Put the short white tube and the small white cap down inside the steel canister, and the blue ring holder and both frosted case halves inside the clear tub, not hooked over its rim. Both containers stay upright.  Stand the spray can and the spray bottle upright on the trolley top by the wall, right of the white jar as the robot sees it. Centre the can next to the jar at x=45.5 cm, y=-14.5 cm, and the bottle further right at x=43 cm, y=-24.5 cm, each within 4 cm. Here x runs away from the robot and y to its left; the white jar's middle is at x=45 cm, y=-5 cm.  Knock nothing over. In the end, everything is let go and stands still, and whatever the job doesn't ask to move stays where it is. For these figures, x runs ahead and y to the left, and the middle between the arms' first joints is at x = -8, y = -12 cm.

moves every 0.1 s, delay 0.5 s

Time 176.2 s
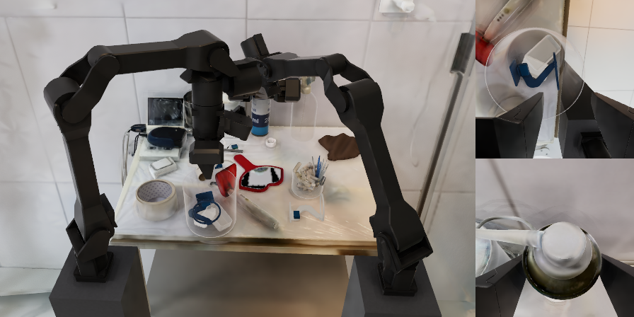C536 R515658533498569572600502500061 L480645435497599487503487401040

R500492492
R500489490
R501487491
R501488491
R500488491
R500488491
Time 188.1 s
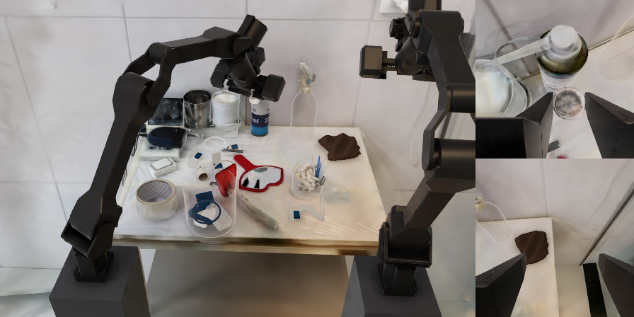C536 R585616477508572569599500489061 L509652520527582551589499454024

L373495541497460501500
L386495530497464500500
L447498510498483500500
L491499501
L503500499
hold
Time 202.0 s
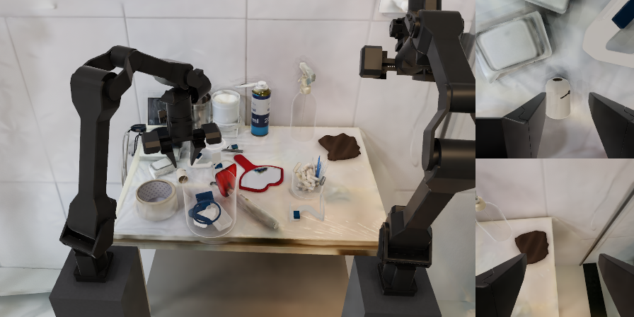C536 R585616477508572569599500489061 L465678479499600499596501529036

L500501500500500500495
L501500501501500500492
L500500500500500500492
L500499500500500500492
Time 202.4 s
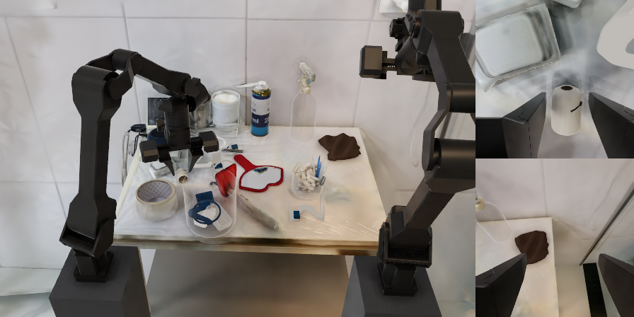C536 R585616477508572569599500489061 L464683478499600498596501530036

L501499501500500500492
L501500500500500500495
L500501500500500500492
L500501500500500500495
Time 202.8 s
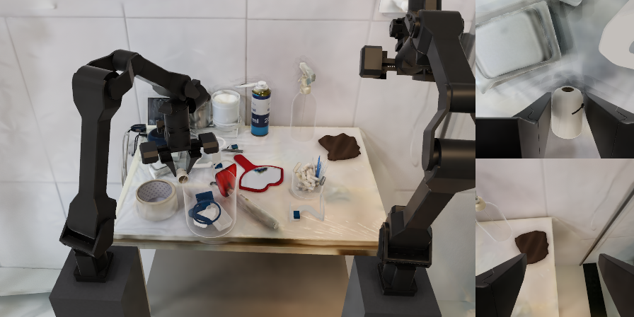C536 R585616477508572569599500489061 L464683478499600498596501529024

L500500500500500500495
L500500500500500500506
hold
L501494501
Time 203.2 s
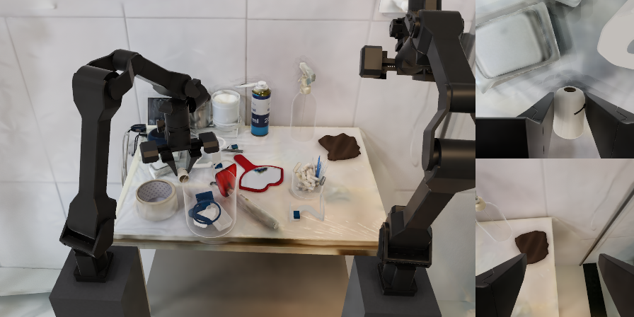C536 R585616477508572569599500489061 L464683478499600498596501529023

L503488501
L503485501
L504485501
L504486502
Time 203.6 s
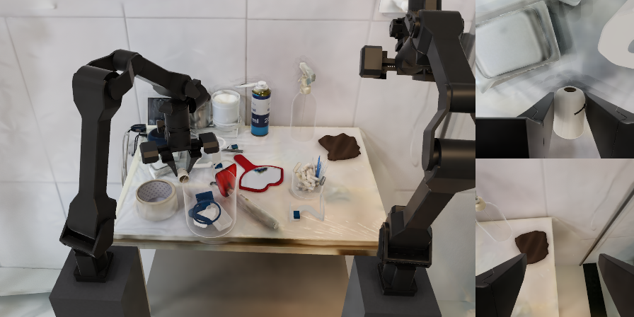C536 R585616477508572569599500489061 L464683478499600498596501529022

L504486502
L504486501
L503488501
L501494501
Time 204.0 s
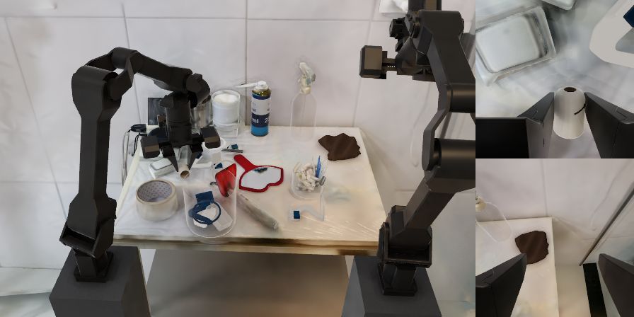C536 R585616477508572569599500489061 L465678479499600498596501529022

hold
hold
hold
hold
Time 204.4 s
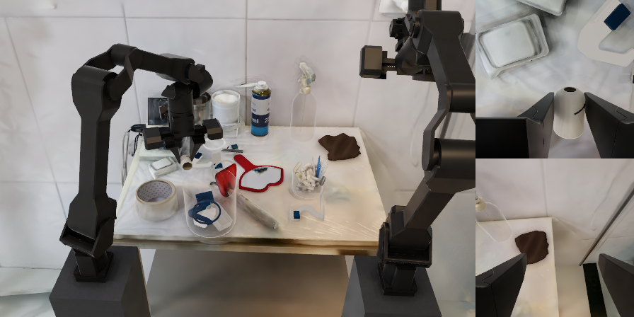C536 R585616477508572569599500489061 L467673480499600498596501529022

L502497506502502500500
L505490523507505499500
L508479546514508499500
L509468564521511499500
L508459575525513501500
L506453575526513503500
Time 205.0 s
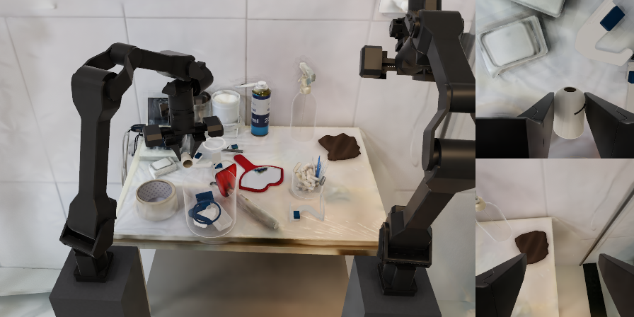C536 R585616477508572569599500489061 L467672480499600499596501529022

L502449570525512504500
L499452560523509505500
L497460546518506505500
L498476527511504503500
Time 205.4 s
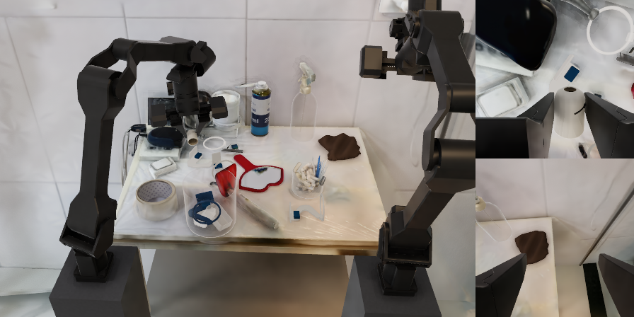C536 R585616477508572569599500489061 L470662503502597523599494514022

L499491510504502502500
L500499502
hold
hold
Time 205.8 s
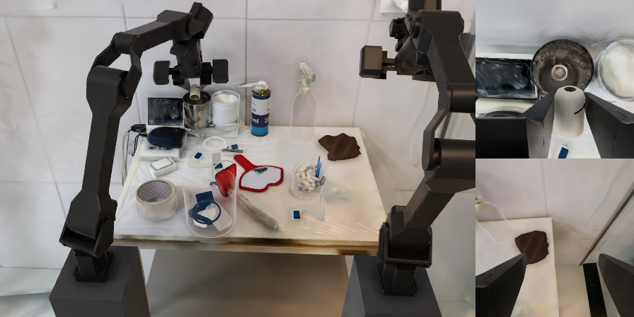C536 R585616477508572569599500489061 L470646529502585552600498499022

hold
hold
hold
L500506502
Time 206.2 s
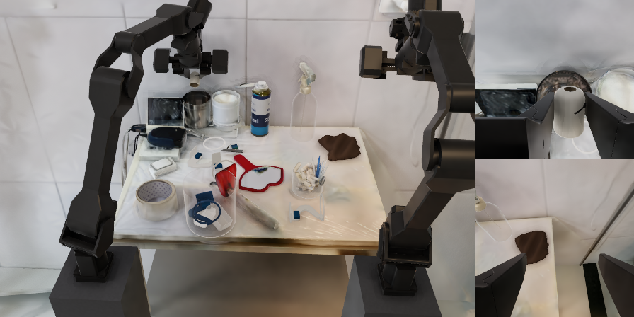C536 R585616477508572569599500489061 L470644531502584555600500496022

L500512504
L500515504
L501515504
L501514505
L501516505
L500516504
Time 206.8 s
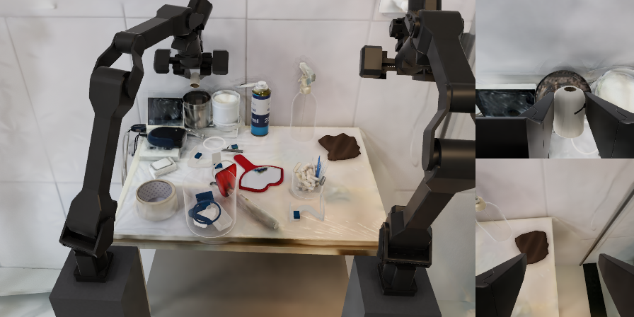C536 R585616477508572569599500489061 L470646532502584555600500497022

L500510502
L501510502
L501512504
L501516505
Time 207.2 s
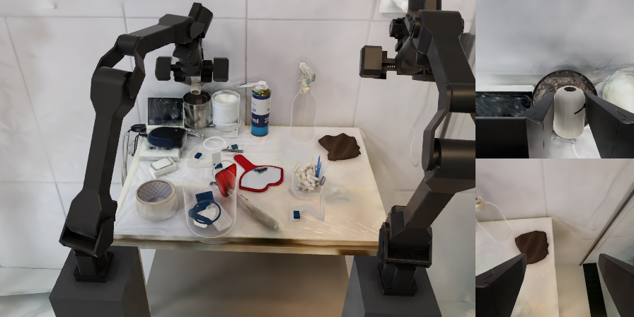C536 R585616477508572569599500489061 L470652534502584555600500497022

L501515504
L501515504
L501514504
L501514504
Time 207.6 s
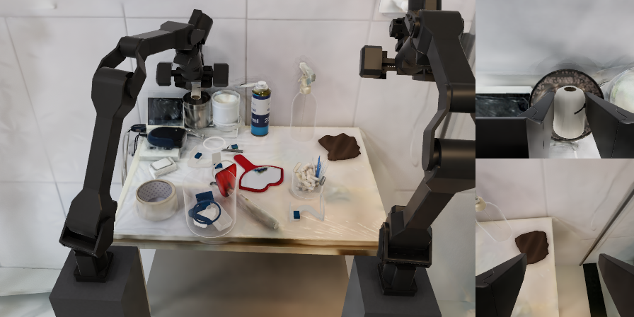C536 R585616477508572569599500489061 L470656535502584555600500497022

L500511503
L500505501500500500514
L501501500500500500509
hold
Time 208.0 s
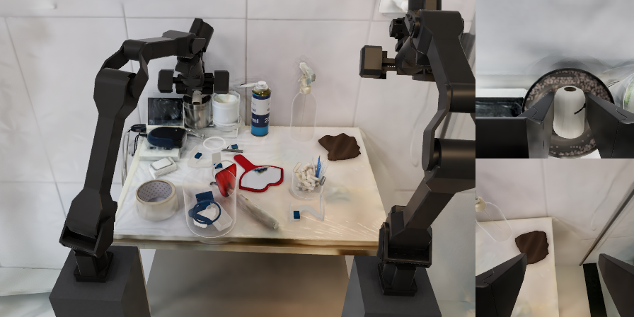C536 R585616477508572569599500489061 L470662537502584555600500497022

hold
hold
hold
hold
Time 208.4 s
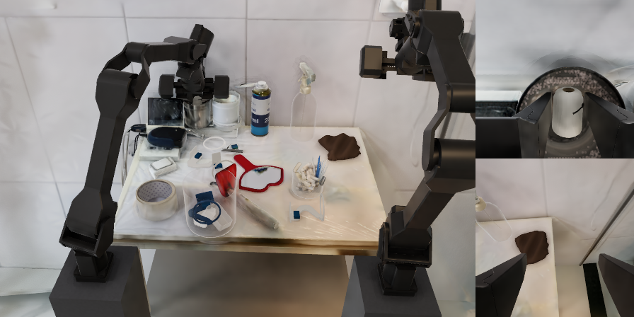C536 R585616477508572569599500489061 L470664538502583555600500497033

hold
hold
L500495497
L500489495
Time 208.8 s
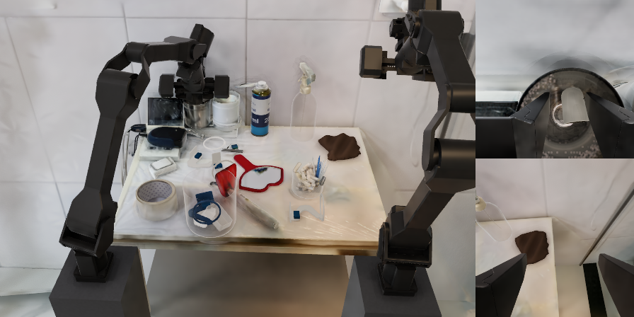C536 R585616477508572569599500489061 L470664538502584555600500497030

L499485495
L499483495
L499485495
L500485495
L500485495
L499488497
L500494499
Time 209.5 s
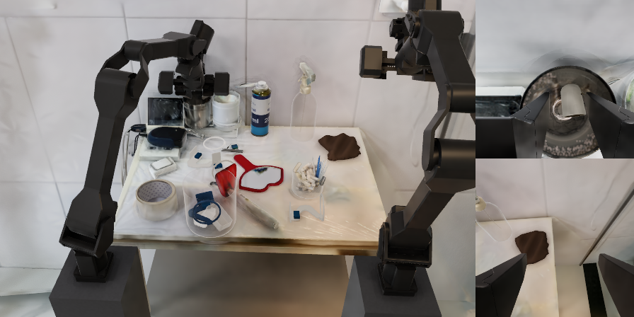C536 R585616477508572569599500489061 L470660535502584554600500497030

L500498500
L500498500
hold
hold
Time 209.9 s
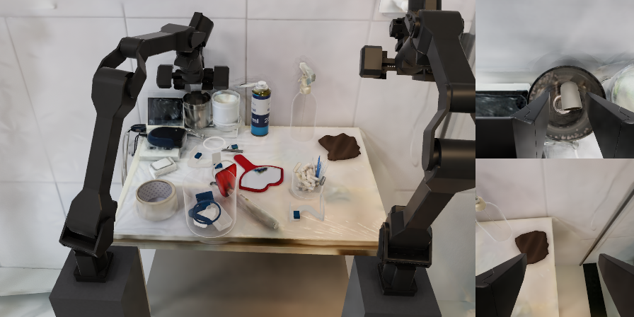C536 R585616477508572569599500489061 L470655534502584554600500497030

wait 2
L494494498501501499500
L478480490501502499500
L459466479502504500500
L448458469504505501500
L449460463504505501500
L458470464503504501500
L474482475503503500500
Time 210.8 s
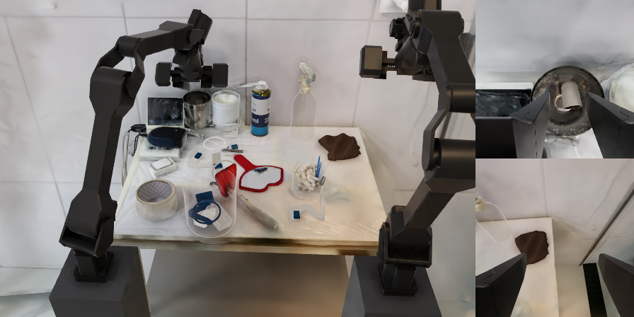C536 R585616477508572569599500489061 L467652532503583555600499496030

L490494489
L498500497
L500500500
hold
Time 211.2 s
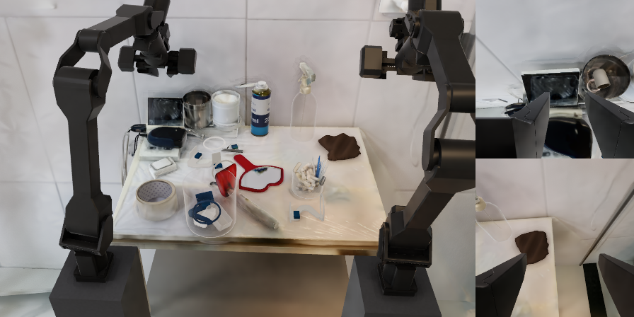C536 R585616477508572569599500489061 L447635520506581559600500490030

hold
hold
hold
hold
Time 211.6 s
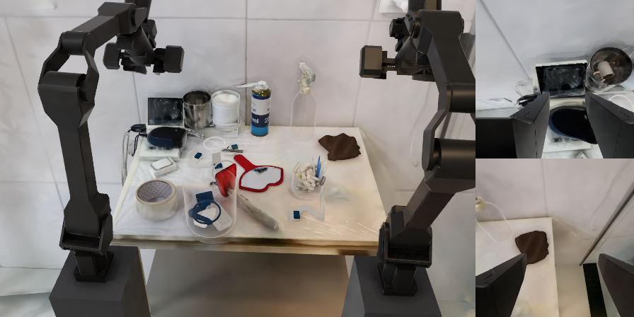C536 R585616477508572569599500489061 L444634517507580560599499489030

hold
hold
hold
hold
